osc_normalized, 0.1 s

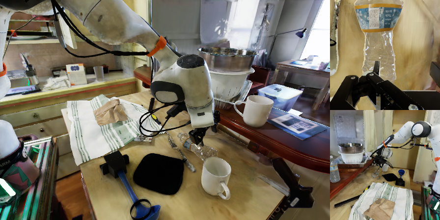R 680 -197 92, 41 8 -91, 89 19 42, 76. Camera 291 -580 483, 40 79 -47, 90 -44 3

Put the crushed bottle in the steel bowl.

[-0.041, 0.021, -0.007, -0.017, 0.084, 0.007, -0.77]
